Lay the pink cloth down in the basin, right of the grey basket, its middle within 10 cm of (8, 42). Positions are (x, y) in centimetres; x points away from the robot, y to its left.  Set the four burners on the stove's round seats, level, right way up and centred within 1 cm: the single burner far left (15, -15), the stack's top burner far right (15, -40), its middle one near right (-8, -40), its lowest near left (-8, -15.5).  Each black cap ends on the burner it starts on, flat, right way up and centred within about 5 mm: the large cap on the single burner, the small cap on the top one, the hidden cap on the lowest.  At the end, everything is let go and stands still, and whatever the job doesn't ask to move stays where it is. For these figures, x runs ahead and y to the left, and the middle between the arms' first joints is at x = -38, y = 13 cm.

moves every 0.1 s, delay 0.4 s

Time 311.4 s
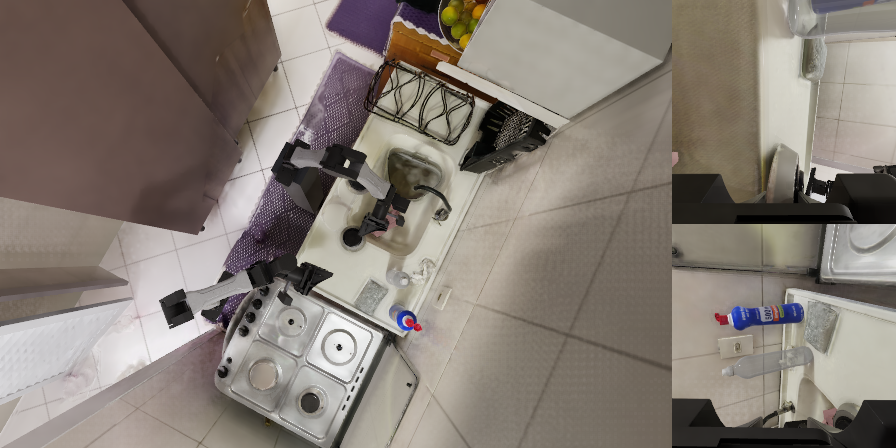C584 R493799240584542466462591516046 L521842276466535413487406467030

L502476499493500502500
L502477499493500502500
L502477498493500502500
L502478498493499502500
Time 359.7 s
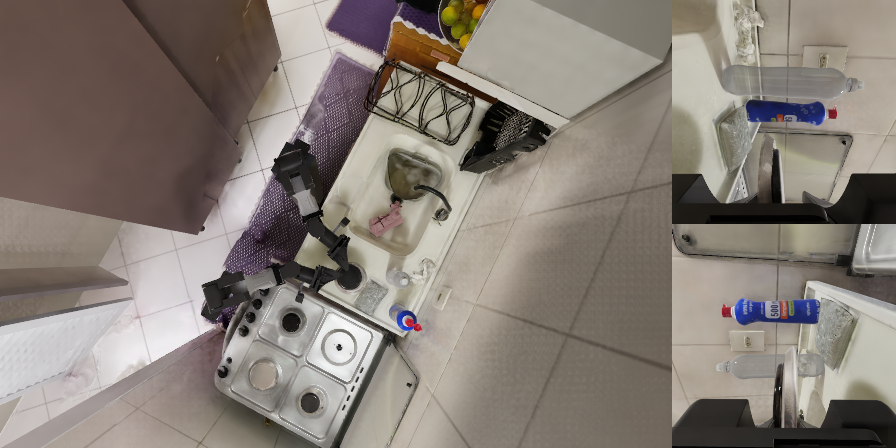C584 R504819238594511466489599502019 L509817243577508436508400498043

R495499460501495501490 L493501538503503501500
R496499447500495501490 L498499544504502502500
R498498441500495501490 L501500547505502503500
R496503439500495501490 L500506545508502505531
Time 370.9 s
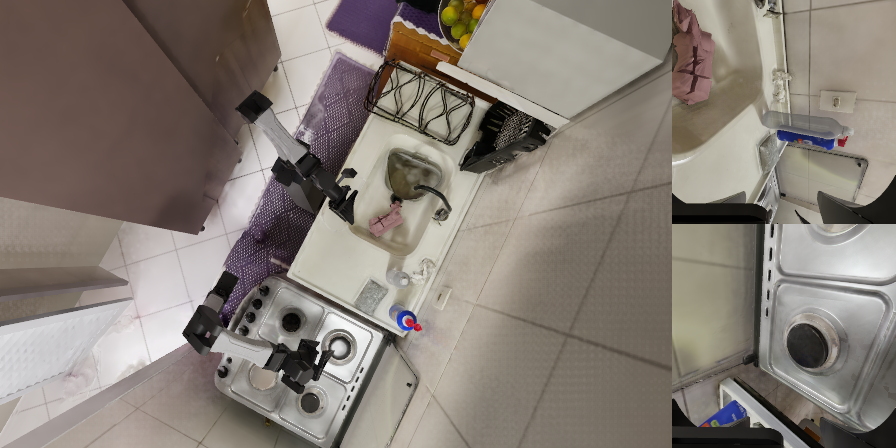C584 R489827170558579479426561527073 L511806286572537441528407476074

hold
hold
hold
hold
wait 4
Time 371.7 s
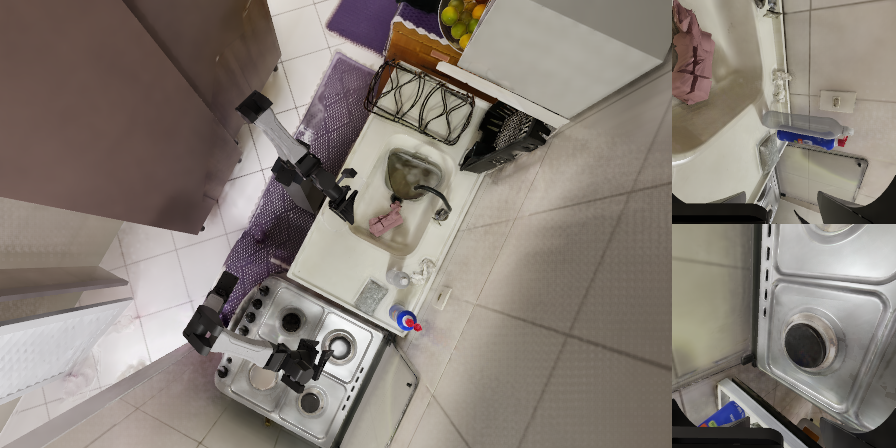C584 R489828170557580479425561527073 L511806286572537441528407476074

hold
hold
hold
hold
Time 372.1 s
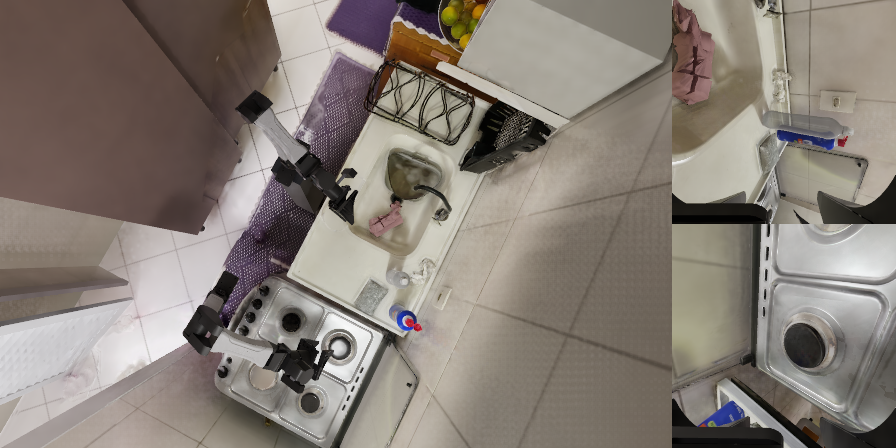C584 R489828171557580479425560527073 L511806286572537441528407476074

done
